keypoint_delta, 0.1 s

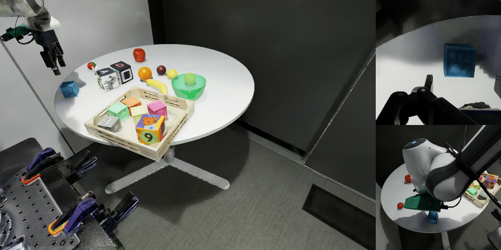R -546 356 758, -2 100 -2, -22 1 98, 80. Camera 480, -1 67 75, 100 2 0

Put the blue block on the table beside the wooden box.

R495506509505500499507499509
